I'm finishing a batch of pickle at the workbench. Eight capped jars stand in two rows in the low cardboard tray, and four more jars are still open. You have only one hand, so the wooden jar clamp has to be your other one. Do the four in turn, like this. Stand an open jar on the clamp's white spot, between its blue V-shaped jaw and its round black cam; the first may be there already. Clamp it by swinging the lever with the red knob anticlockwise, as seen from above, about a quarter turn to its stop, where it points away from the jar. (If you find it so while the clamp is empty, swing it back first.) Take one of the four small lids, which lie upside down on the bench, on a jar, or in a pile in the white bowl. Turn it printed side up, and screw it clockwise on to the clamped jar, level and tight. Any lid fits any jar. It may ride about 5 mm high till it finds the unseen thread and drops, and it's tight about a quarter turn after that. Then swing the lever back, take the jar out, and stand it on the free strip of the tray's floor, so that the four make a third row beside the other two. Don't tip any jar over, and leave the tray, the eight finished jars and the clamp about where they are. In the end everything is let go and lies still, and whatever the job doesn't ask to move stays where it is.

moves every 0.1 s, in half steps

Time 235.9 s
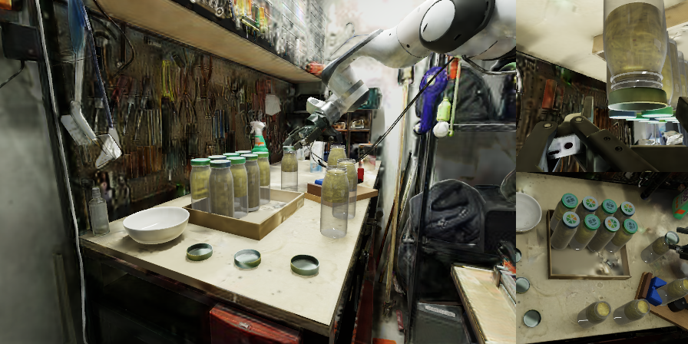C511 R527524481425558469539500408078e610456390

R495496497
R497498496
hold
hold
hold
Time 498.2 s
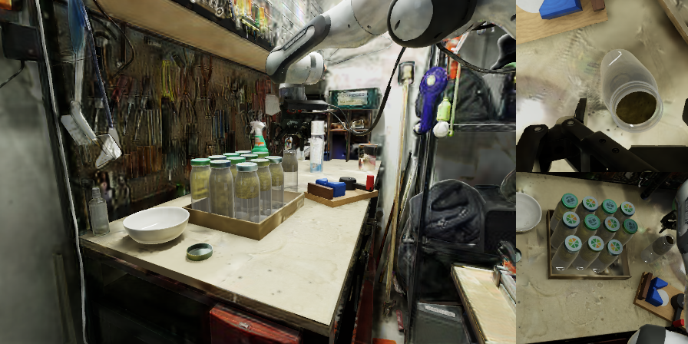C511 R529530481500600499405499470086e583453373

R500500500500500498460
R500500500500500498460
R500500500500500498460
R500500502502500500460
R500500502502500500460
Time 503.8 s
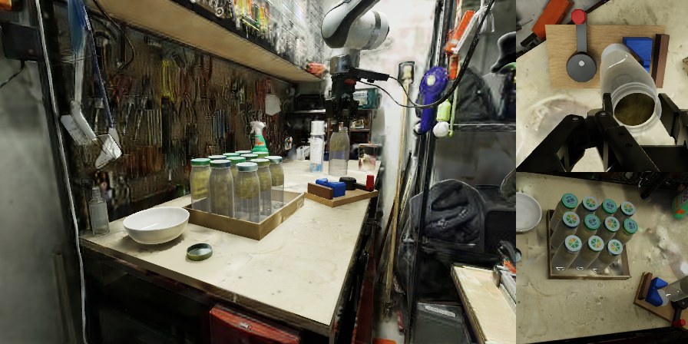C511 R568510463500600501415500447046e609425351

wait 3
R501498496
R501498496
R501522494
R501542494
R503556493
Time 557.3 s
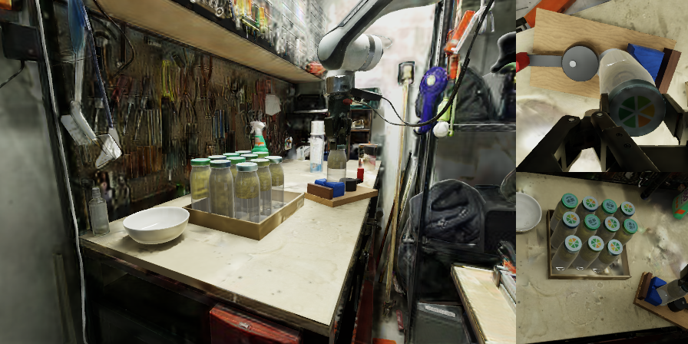C511 R566524463501600497428499430051e609427356

R497506505506534501490
R497504505506518501490
R497504505506512501490
R497504505506508501490
R497504505506506501490
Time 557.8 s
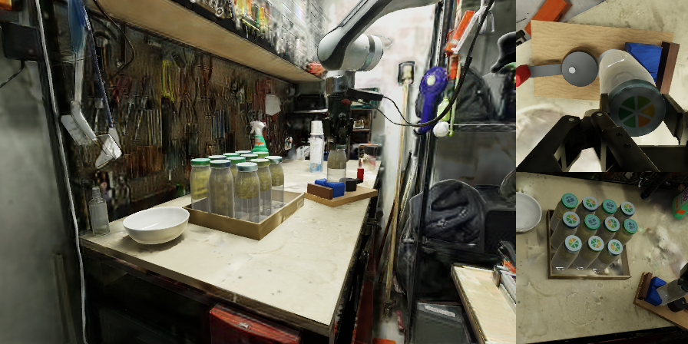C511 R566524463501600497420499441051e608427356

R499504504506502501490
R499504504
R499504504
R499504504
R499504504
R499504504
R499502504504518501490
R499502504504534501490
R499502504504554501490
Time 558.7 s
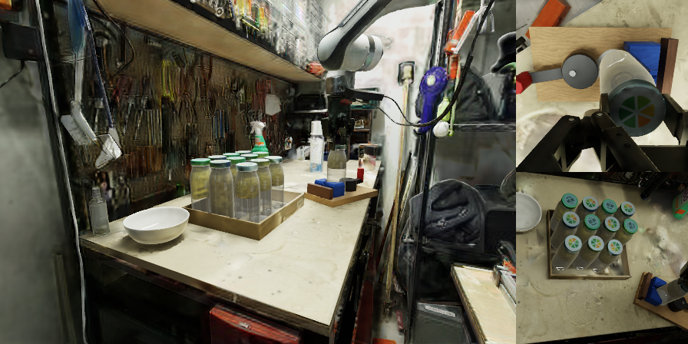C511 R566524463501600498414499450051e608427356

R499502504504566501490
R499502504504574501490
R499502504506578499490
R499502504506582499490
R499502504504582499490
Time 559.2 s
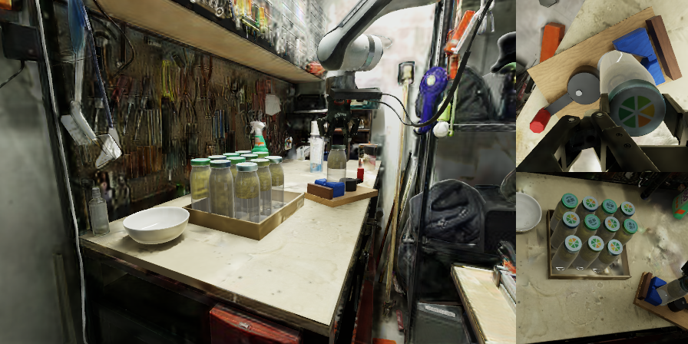C511 R566524463500600498400500496051e608427355

R499502504504582501490
R501502504504582501490
R501502504504582499490
R501502504504584499490
R501502504504584499490
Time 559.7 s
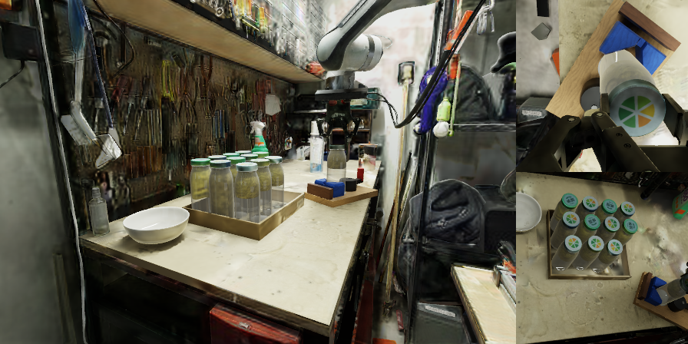C511 R566524463500600498411501546051e607427355

R503502504504584499490
R502502502502584500490
R502502502502584500490
R504502501502584500490
R504502501502586500490
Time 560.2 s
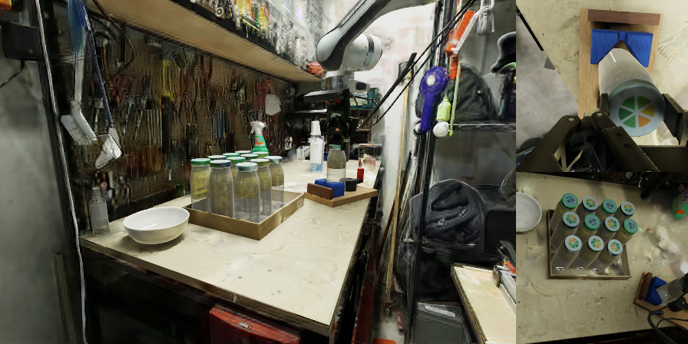C511 R566524463500600499447501585051e607427354

R504502499502586500490
R504502499502586500490
R504502499500560500490
R504502499500536502490
R504502499500518502490
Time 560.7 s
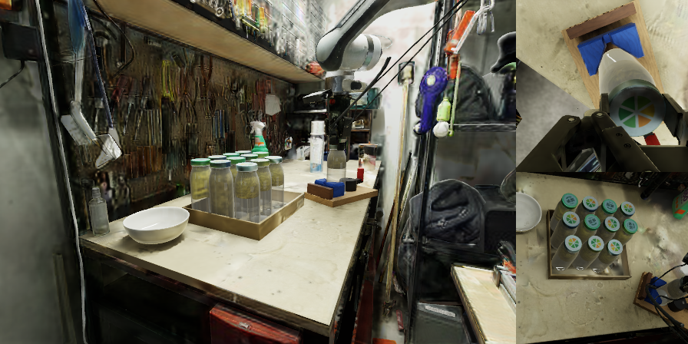C511 R566524463500600500482500598051e606427354

R504502499500512500490
R504502499500508500490
R504502499500508500490
R504502499
R504502499
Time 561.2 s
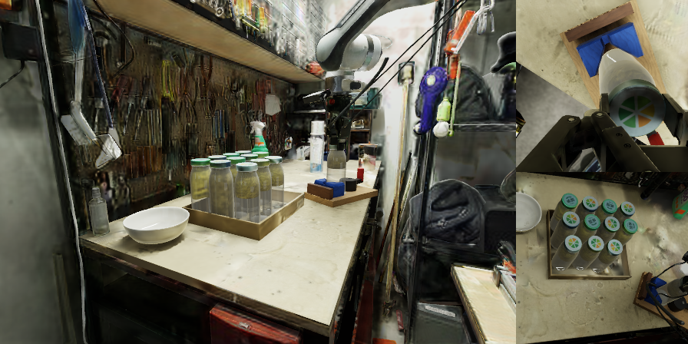C511 R566524463500600500486500599051e606427354

R504502499
R504502499
R504502499
R504502499
R504502499
R504500499500498500514
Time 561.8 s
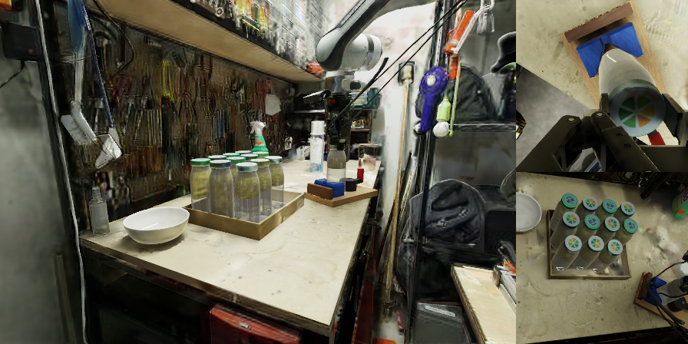C511 R566524463500600500487500599051e606427354

R504500499500498500512
R504500499500498500512
R504498497500498500507
R501462494498486500500
R501424496498474500500
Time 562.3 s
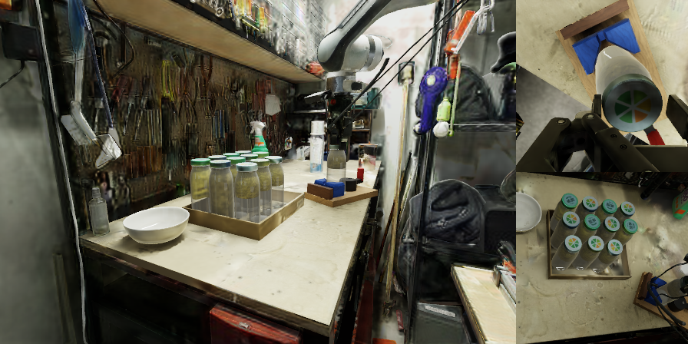C511 R567524465500600501486499599063e607427354

R511420502498460498500
R524428505496452499500
R538458515497446496500
R547488519495442495500
R550514522494440493500
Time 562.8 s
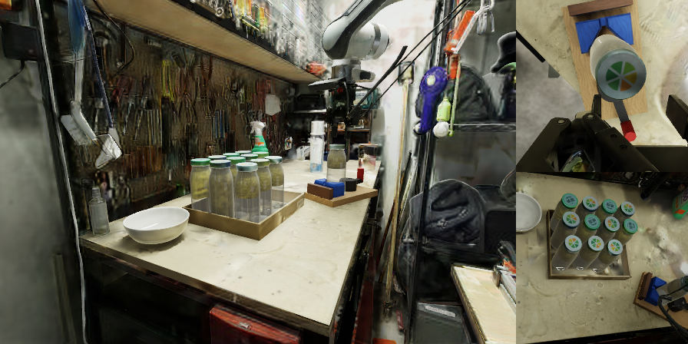C511 R571516468498600503460497591063e609426354

R548528525495438495500
R545538529495438495500
R540544535495440497500
R536544537498440498500
R533544540498440500500
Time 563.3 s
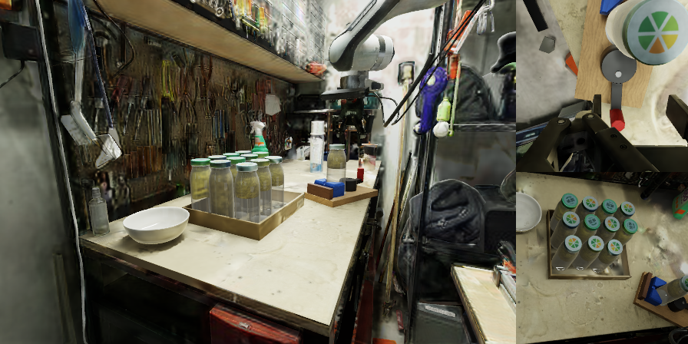C511 R581523472500600501431500572063e608428358

R533544540498438500500
R531542540498438500500
R531542542498438500500
R529542543498438500500
R530544545498440500490
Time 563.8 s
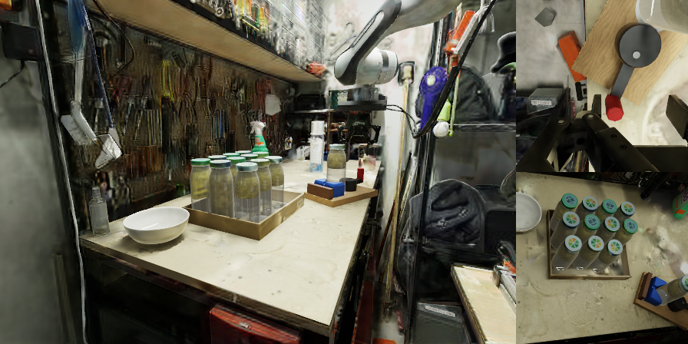C511 R589532478500600500410500543062e607431363

R530546545498440500490
R528550545498440500492
R523548542498444500500
R516542538498454502500
R506538529498468502500
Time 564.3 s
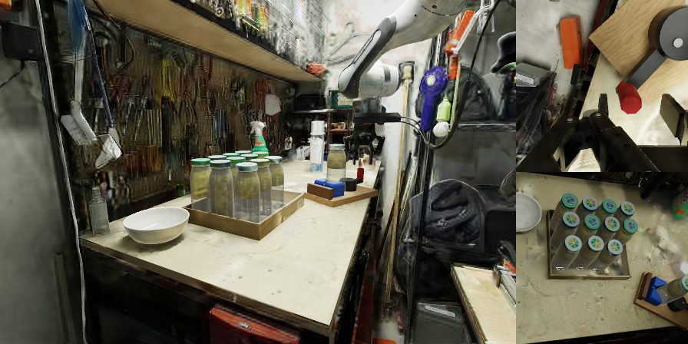C511 R596541483501600500401501515053e607435370

R496534521498478502500
R491528516498484502500
R489524515498486502500
R491522514498488502500
R492520512498490502500
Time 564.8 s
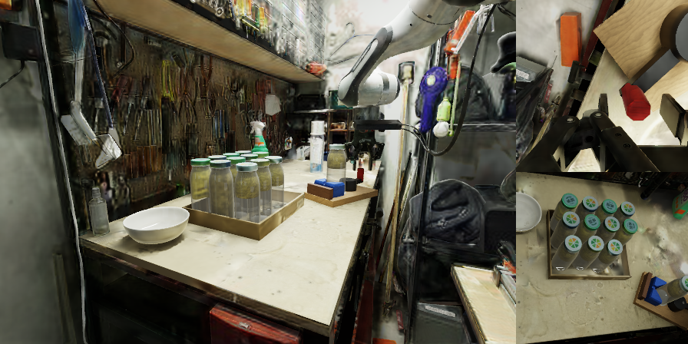C511 R597547484501600500400501509053e606438372

R492520512498490502500
R492520512498490502500
R492516510498492502500
R492510510498492502500
R492504510499492504500
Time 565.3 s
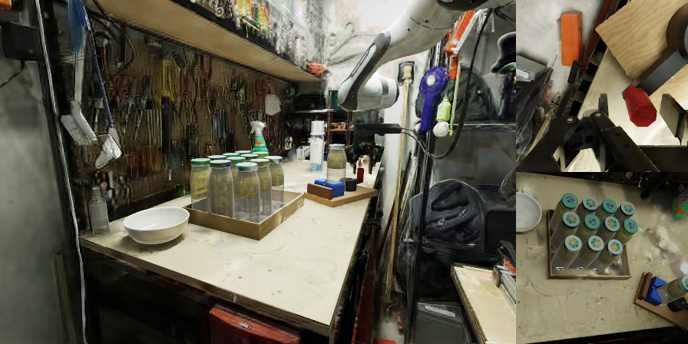C511 R597550485502600500400502508053e606439373

R489502508499492504500
R489500508499492504500
R489500508498492502500
R491500508498494502500
R495500505
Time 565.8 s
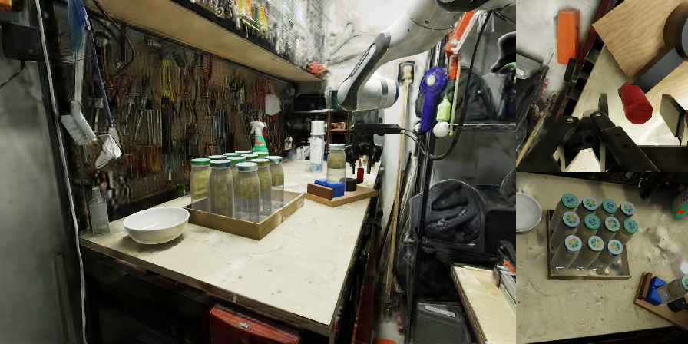C511 R596550486500600501400500505053e606439374

hold
hold
hold
R499498496
R501498494
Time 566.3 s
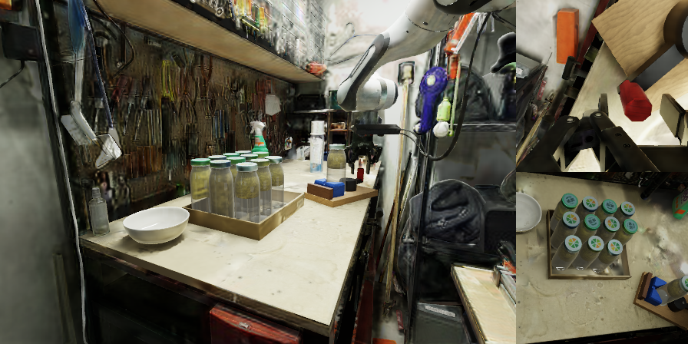C511 R596550486500600500400500504053e606440375

R501498496
hold
hold
hold
R500500498500500500460
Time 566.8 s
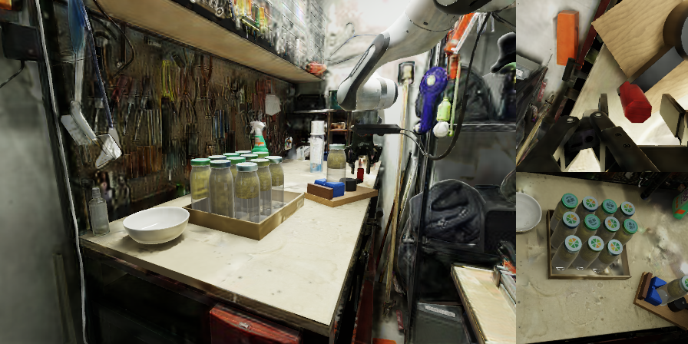C511 R596550486500600500400500504053e606440375

R500500500500500500460
R500502500500500500460
R500502500500500500460
R503502493500510500468
R508502488500518500476
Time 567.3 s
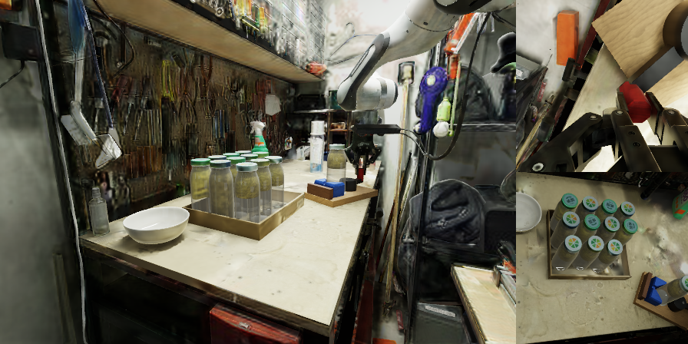C511 R596550486500600499400500505023e606440375

R511502483500528500476
R512502479502534500476
R517502472502546500490
R517502466504554499490
R518502461504560499490
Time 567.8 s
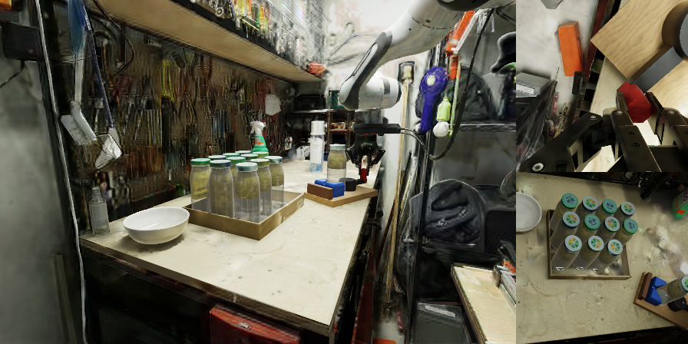C511 R598550483499600497403500525023e606438373

R516502458504562497490
R513502456505562497490
R511502455508562498490
R507502454508562498490
R504502452508564498490
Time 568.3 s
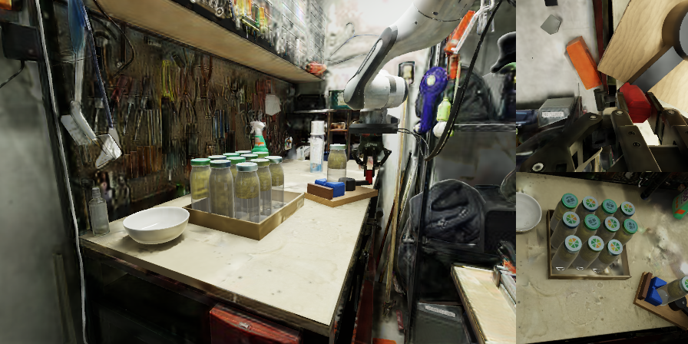C511 R601550477500600497418502557023e607435369

R500502453508564498490
R498502451508562498490
R494502452508562498490
R490502453508562498490
R486502454507562496490
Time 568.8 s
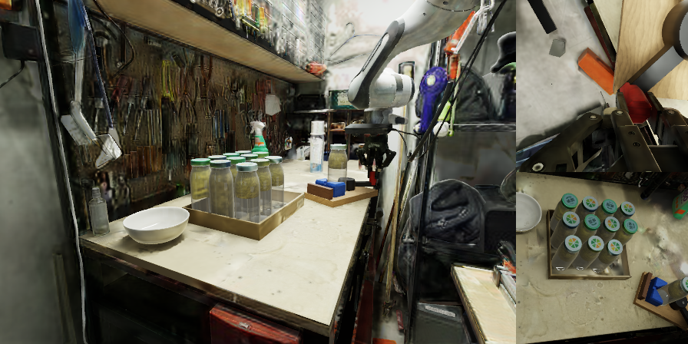C511 R601550469499600497444502583023e607432364

R485502456507560496490
R481502457507560496490
R479502459507560496490
R475502460507560496490
R472502463507560496490
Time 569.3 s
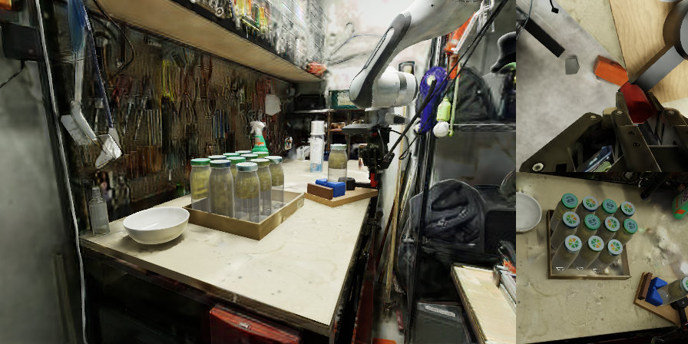C511 R599550463499600496477504597023e608429359

R470502465507558496490
R466502466509558496490
R465502471509558496490
R463502471509558496490
R460502476510558498490
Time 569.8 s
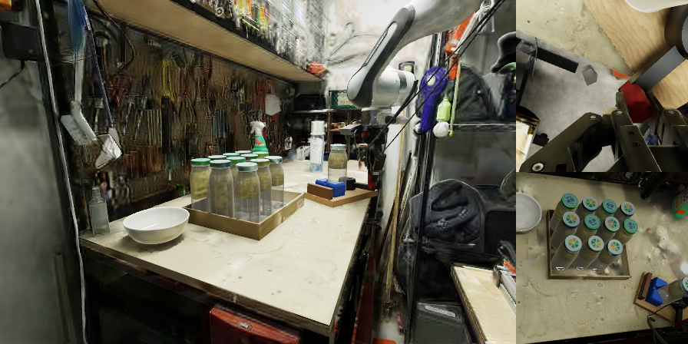C511 R594550457500600496512504599024e608427355

R461502478510558498490
R468502486510540498490
R478502492510524498490
R480502494508516500530
R480502494508514500530
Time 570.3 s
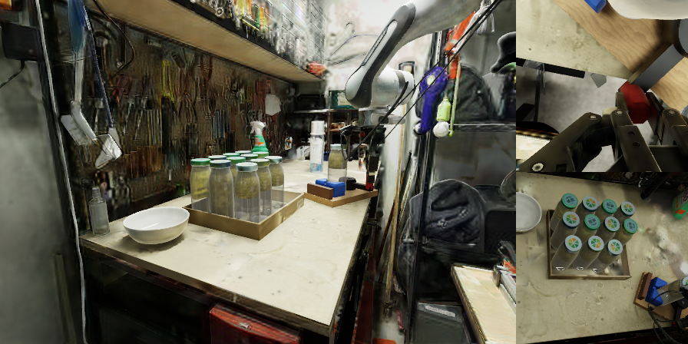C511 R592550456501600496529503596027e608426354

R489502498508498500530
R502502502509480502523
R513472501506478501514
R516440501504484501505
R514440499504490501500
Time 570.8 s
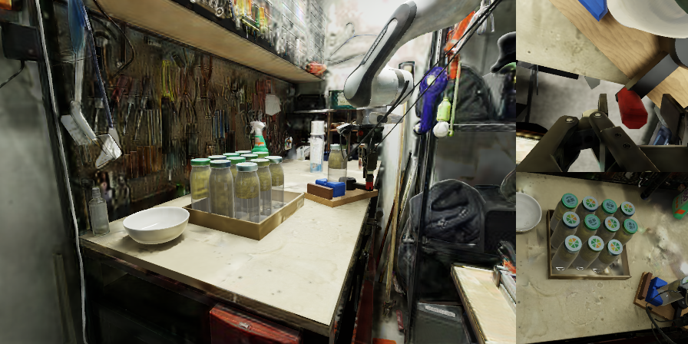C511 R590549457501600499524501597054e608426353

R511450496502494502500
R512468491
R512484489
R514492489
R514494489
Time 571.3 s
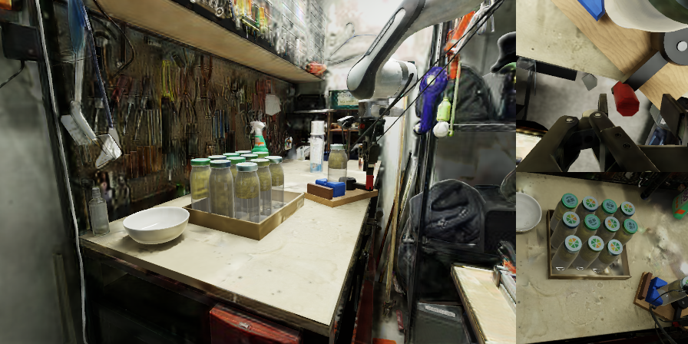C511 R591543457500600501523499597054e612424351

R510494490
R507494492
R503496493
R501498494
R499500496
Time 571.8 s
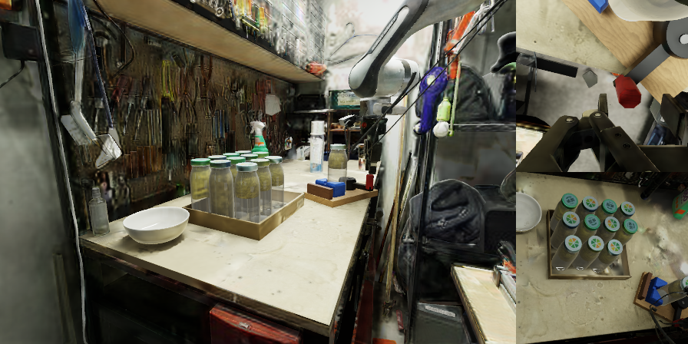C511 R592542456500600500522500598054e613424350

hold
hold
hold
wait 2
R498460502500490500500
R496418503500482500500
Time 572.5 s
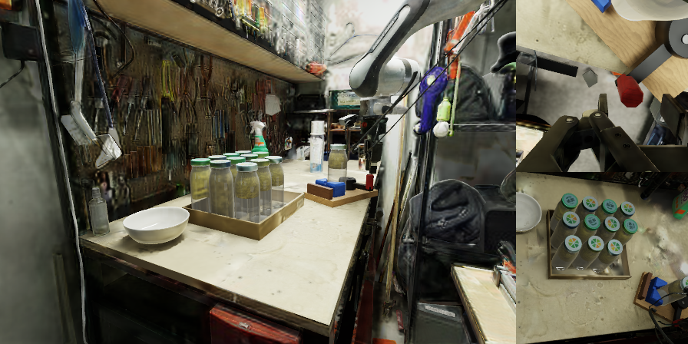C511 R592541456501600500520500598054e614424349

R481392506500470500500
R468378513500464502500
R451392519500456502500
R437410523498452500500
R426434528500450498534
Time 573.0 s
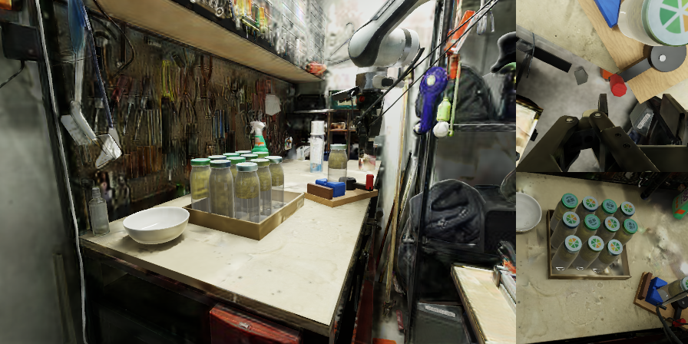C511 R585522457499600501497499600055e619422345

R417450532499450496534
R411468535499450496532
R414480538497452496523
R430494535497464496514
R440510533496470499505
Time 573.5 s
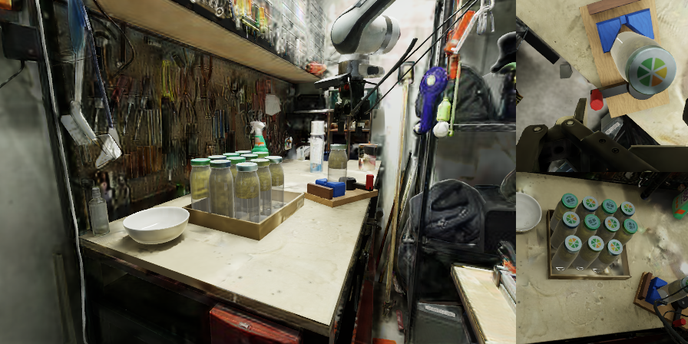C511 R573514460500600502470498596088e614423347

R447522530496472499500
R458522525496478501500
R468530521496484501500
R475532517496490501500
R477534515496492501500
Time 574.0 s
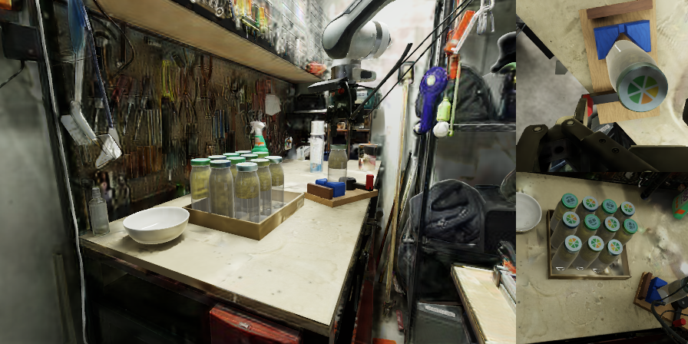C511 R570517461501600501461500592088e609425350

R479534517498494502500
R477534517498494502500
R477534519499494504500
R477534519501494504500
R478532521501494506500
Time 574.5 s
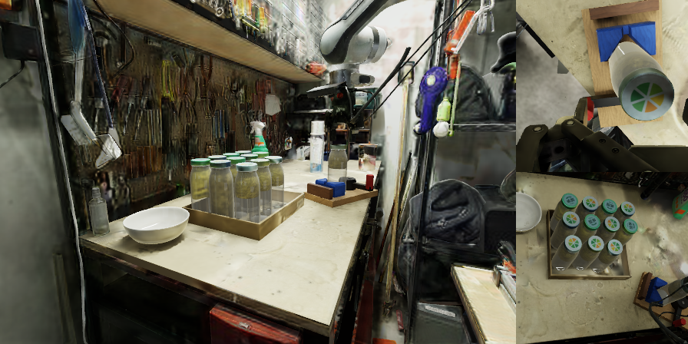C511 R569520461502600499459502591088e608425351

R480528521501496506500
R479524519501496506500
R481522518501496506500
R481520518501496506500
R481518518501498506500
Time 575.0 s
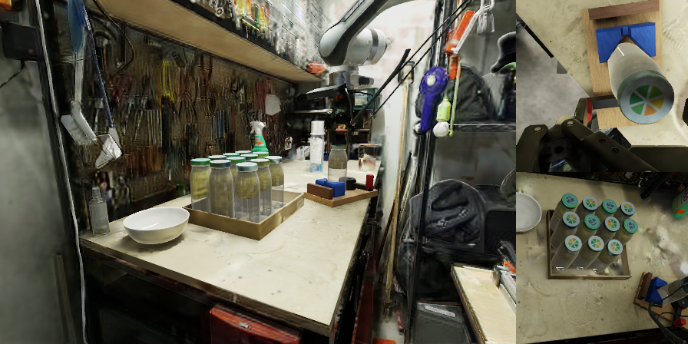C511 R569521461502600499459501591088e607426351

R481518518
R485518515
R490512512
R494504509
R497496507
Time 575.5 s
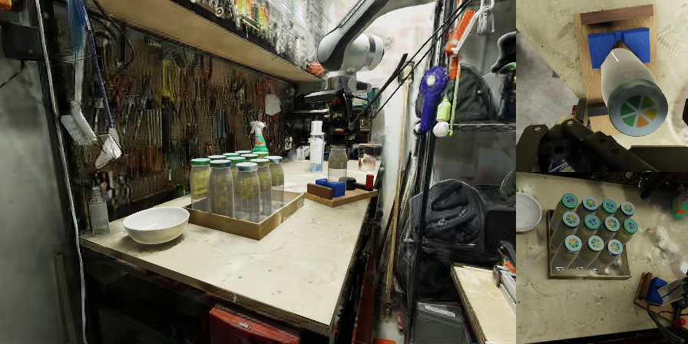C511 R567524463500600500458500591088e605427353

R498494502
R500494500
R502496498
R501498496
R501500496
R501500494
R501500494
R501500494
R501500496
R501500494
R501500494
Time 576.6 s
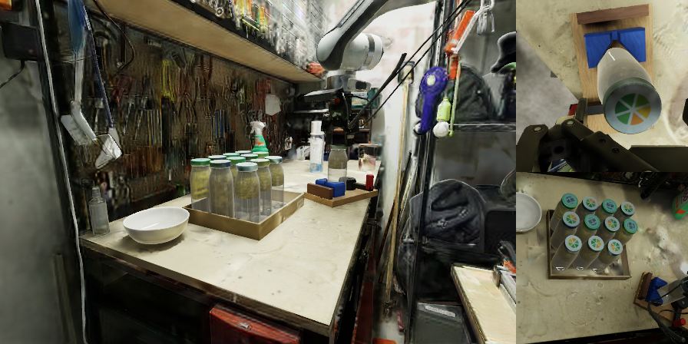C511 R567524464500600500458500591088e605427353

R501500496500500498460
R501500496500500498460
R502498498500500500460
R502498498500500500460
R502498498500500500460
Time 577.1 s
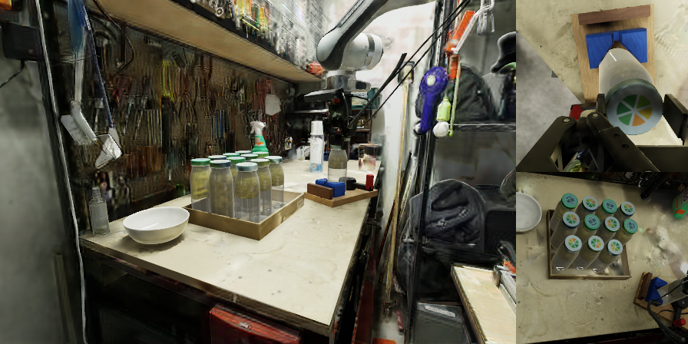C511 R567524464500600500458500591054e605427353

R502498498500500500460
R502498500500500500460
R502498500500500500460
R502498500500500500460
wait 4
R502452500500494500490
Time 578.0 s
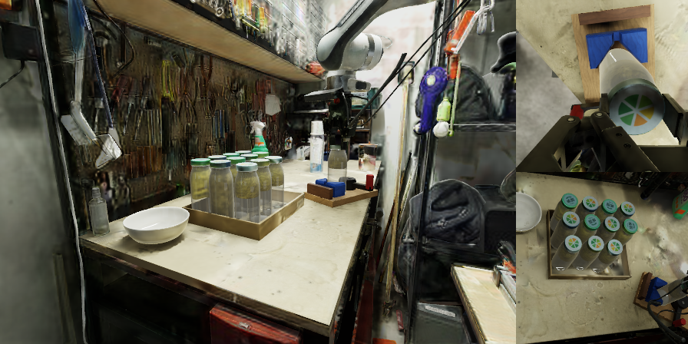C511 R567524463500600500458500591052e605427353

R502404500500486500490
R496372499502478500490
R489354496502472500490
R475380489502466500490
R460412486502458500490
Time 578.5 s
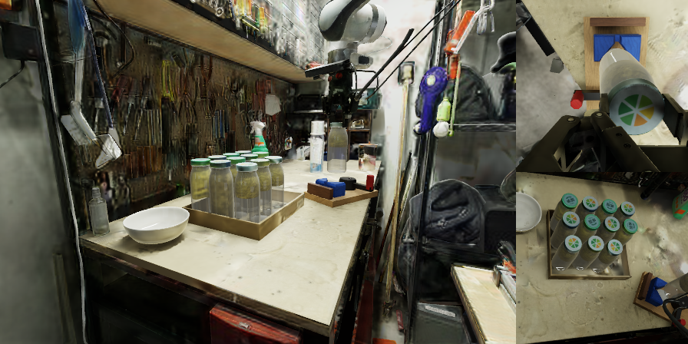C511 R565504461498600499445500584052e609425350

R443456483504452497490
R433484483503448495490
R429504482505446495490
R427512483505444495490
R427518485505444495490
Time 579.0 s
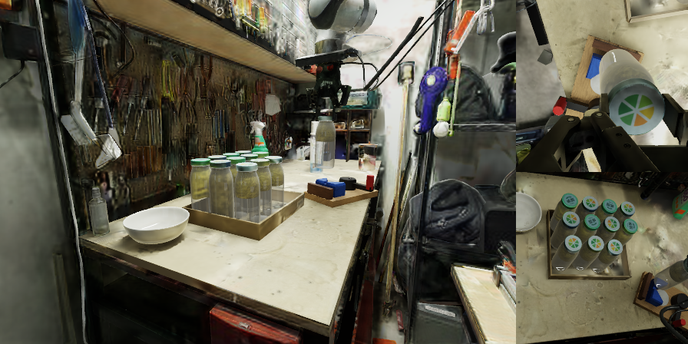C511 R553501455498600498422500562052e608425349

R426522489505444495490
R427524491505444497490
R423524494507444496490
R420522496508446498490
R418522499508446500490
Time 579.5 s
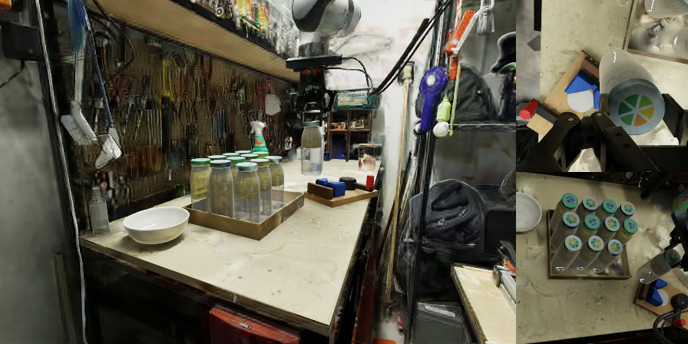C511 R540505448500600496405501532052e604426349

R416522501508444500490
R417522503508446500490
R435518510508460500490
R439520513509466502490
R446520515509468502490
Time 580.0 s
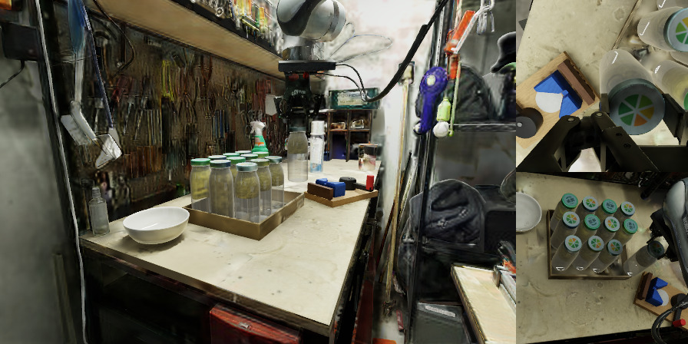C511 R529509443501600497400501504052e600427349

R450520515507470503490
R452518514507474503490
R459518517507478503490
R463520520507482503490
R468520521507484503490
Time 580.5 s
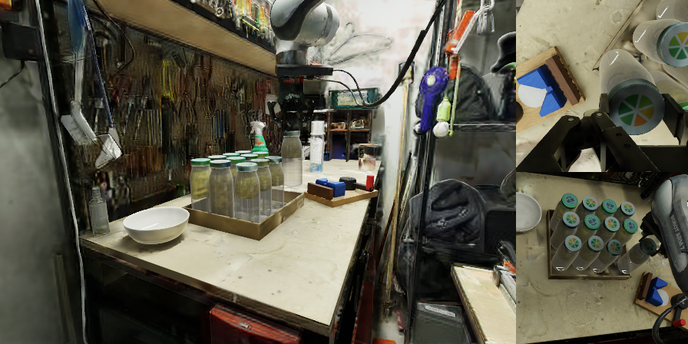C511 R525512442502600497400501490052e598428349

R468522521507486503490
R469522519507488503490
R469522519507488503490
R473518518505490505490
R475512519505494505490
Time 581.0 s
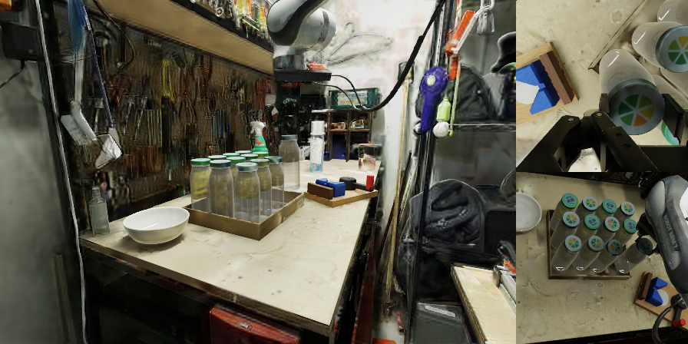C511 R523514442502600497401502484052e596429350

R477508519505496505490
R479506519505498505490
R479506519505498505490
R479506519505498505490
R483506516
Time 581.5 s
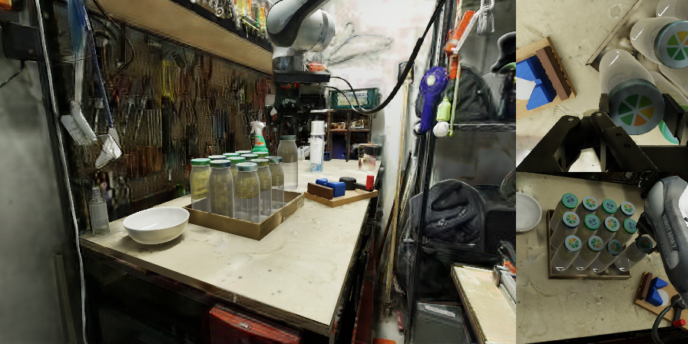C511 R522515443501600499401501483052e596429350

R486506511
R491502506
R495500505
R498496502
hold
